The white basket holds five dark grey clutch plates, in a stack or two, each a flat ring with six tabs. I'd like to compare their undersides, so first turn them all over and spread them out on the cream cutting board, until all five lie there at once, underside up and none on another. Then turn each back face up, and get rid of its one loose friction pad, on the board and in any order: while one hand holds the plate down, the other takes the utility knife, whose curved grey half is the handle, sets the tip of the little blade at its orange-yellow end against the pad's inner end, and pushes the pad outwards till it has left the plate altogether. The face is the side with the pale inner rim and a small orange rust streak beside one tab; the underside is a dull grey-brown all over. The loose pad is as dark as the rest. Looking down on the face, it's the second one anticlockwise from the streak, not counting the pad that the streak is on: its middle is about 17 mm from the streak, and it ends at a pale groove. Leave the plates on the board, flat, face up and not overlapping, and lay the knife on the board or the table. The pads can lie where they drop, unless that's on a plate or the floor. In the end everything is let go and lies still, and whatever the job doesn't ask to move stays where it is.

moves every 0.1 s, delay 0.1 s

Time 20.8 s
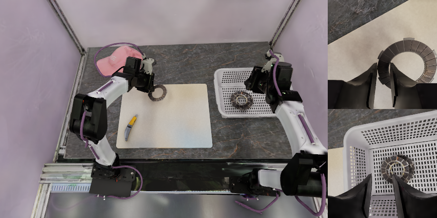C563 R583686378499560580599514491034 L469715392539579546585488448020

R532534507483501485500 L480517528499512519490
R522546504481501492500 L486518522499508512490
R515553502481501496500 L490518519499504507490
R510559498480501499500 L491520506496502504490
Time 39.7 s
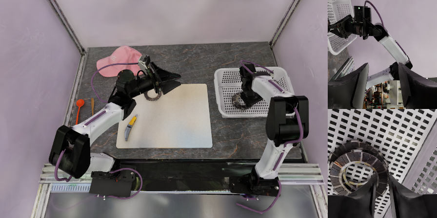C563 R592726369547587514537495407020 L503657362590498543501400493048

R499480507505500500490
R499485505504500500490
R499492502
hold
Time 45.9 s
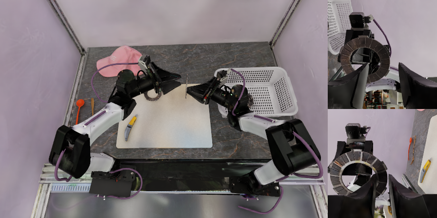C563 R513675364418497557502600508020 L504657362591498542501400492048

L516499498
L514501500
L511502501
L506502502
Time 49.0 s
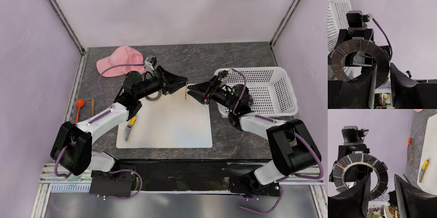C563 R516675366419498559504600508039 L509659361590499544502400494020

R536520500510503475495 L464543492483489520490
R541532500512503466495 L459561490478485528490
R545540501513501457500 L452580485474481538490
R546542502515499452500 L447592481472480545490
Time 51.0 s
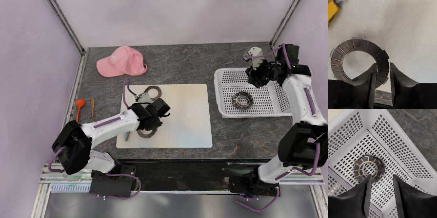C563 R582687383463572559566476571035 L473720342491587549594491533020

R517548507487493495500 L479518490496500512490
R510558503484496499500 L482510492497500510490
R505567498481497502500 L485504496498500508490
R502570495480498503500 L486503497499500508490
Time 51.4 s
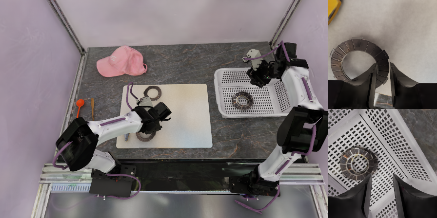C563 R587699387465579550560479577035 L471725340487588546595497532020

R501564494482499504500 L485503496498500508490
R500556494484499504500 L485503495498500508490
R500544495487499503500 L485503495498500508490
R500535496490499503500 L488503494498500507490
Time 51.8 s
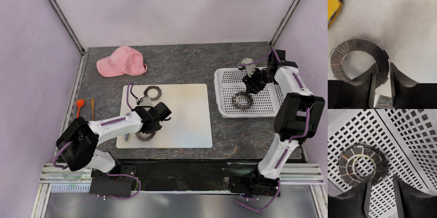C563 R588717386462585536560493580035 L470725341486587547595498532020

R500524495493499502500 L491502495498500505490
R500516493494499502500 L494501497498500503490
R500511494496499501500 L497500498
R500510494496499501500
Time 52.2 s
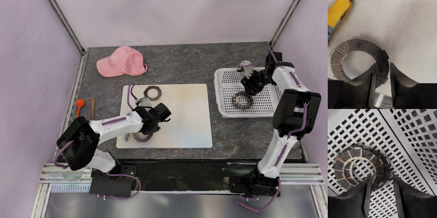C563 R588722387461586532560497580035 L467726339481587545595504532020

R500510493496499501500
R499510493496499502500 L502500501
R499510493496500502500 L502500501
R499508494496500502500 L502500501
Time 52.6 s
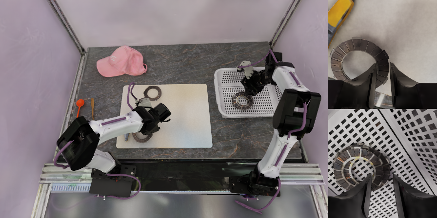C563 R588723387461587532560497580035 L467726339481587545595505532020

R498505495497500501500 L502500501
R498502497 L502500501
R498500499 L502499501
R498499500 L502500501
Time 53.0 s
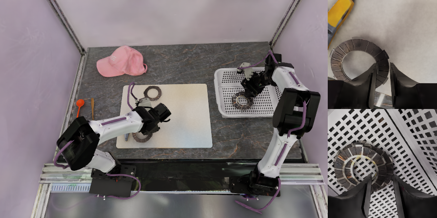C563 R588724385461587529560500580035 L467726339481587545595505532020

R498499500 L502500501
L502499501
L503500500
R498502501 L502502501501499499490
R497504501 L501504501502498500490
R497507501 L499507501502497500490
R498509501 L498510500502497501490
R498511501 L497510500502497501490
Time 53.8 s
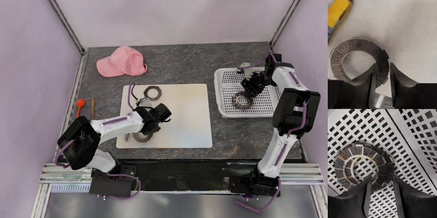C563 R588724385461587529560500580035 L467727339481587545595504532020

R498512500 L498508501502497500490
R498513499 L498505502502497500490
R498514499 L498504502502497500490
R498513500 L498503502502498500490
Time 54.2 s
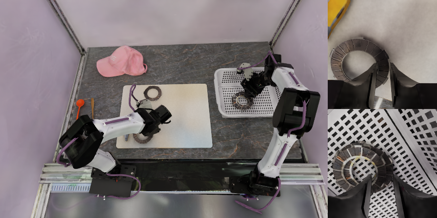C563 R588725385461587529560500580035 L467729339480587545595504532020

R498512499 L497502502
R498511499 L497501501
R498509499 L497501501
R498508499 L497501501
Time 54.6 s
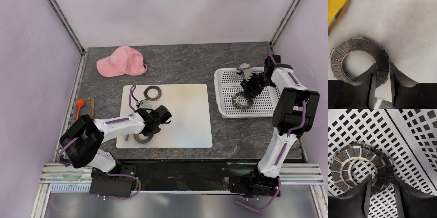C563 R588727386461587529560500580035 L467730339481587545594504533020

R498508499 L497500501
R498508499 L498499501
R498507499
R498505499
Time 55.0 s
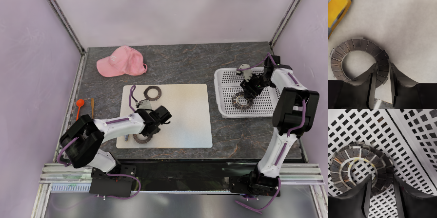C563 R588728385461587529560500580035 L467730339480586546594504534020

R498502500
hold
R498499501
hold
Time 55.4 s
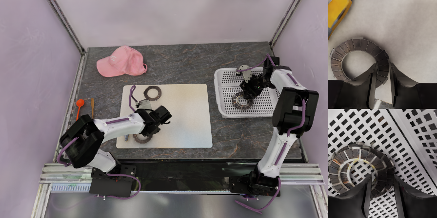C563 R588729385461587529560500580035 L467730340479586546594504534020

hold
hold
hold
hold
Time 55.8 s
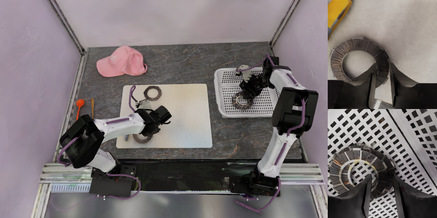C563 R588729385461587529560500580035 L467730340479586546594504534020

R501499500500499500465 L500500500500500500518
R501499500500499500465 L500500500500500500518
R501499500500499500480 L500500500500500500516
R501499500500499500481
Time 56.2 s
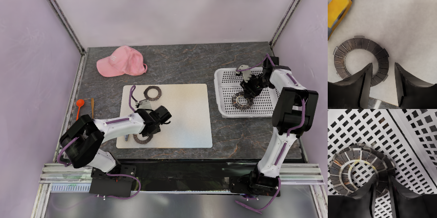C563 R587729385461587529560500580019 L467730340479586546594504534035

R501499500500499500481
R501499500500499500481
hold
R501486500504499500490 L500492500
R501472500507499499490 L500484500
R500453501512500498490 L502473499499499497500
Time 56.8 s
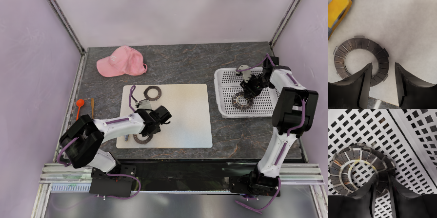C563 R587729385461587529560500580019 L466729339479586546594504534036

R500434501517500497490 L506465501499499494500
R498414502522502498490 L517456504498498484512
R497406504524505499490 L525454503496498475512
R490413504522511507490 L535450505494498463509
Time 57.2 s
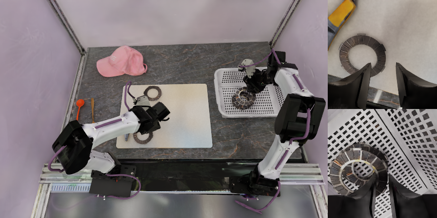C563 R588712386463583541559487579019 L468720340485587548594497535043

R483422504520516514490 L544446507494500454500
R472434505517522525490 L552437511497504446500
R464440507515525534490 L560427516502507439500
R456450503511524540490 L558418520508509439500
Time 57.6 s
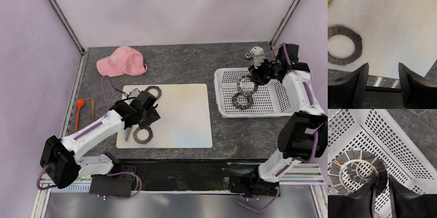C563 R584691386462571560572482567020 L475706343517587546583462540048

R453456500508521542490 L552412522512511440500
R452461495506518543490 L542412519516514445500
R452462493504515543490 L535412517520516448500
R452461492503513544490 L530410512525519452500
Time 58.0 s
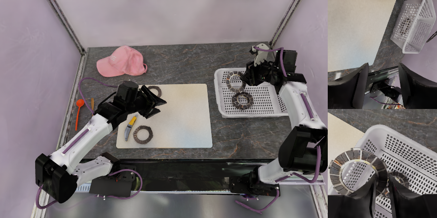C563 R571685383453555569586510550020 L485685351557561555553422533048

R453458492503511544490 L526406508530522454500
R454457491502508545490 L521415508531521461500
R455456490502506545490 L517424509530519466500
R456455488500504545490 L520447510524517475500
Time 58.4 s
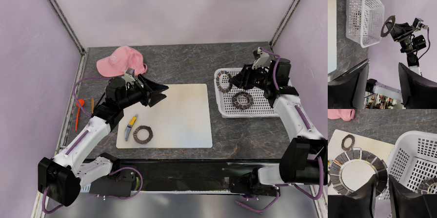C563 R558681378443539572580547538020 L490666357579522557520403510048

R456454486499501545490 L522465510519515482500
R457453484498499544490 L524479510513512488500
R459453483498497544490 L525486509509510492500
R461456481496495543490 L527486501508510495500
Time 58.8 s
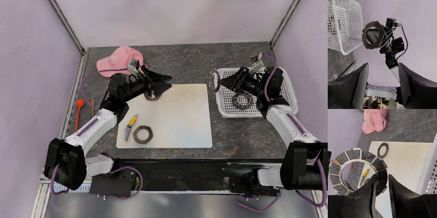C563 R546677374433522570555578529020 L495661363585505552506400499048

R462457480495494542490 L528481493508512496500
R464467484494494537490 L520476492509509495500
R466478487492495533490 L512476495509507495500
R466491491491496525490 L506480498508505496500
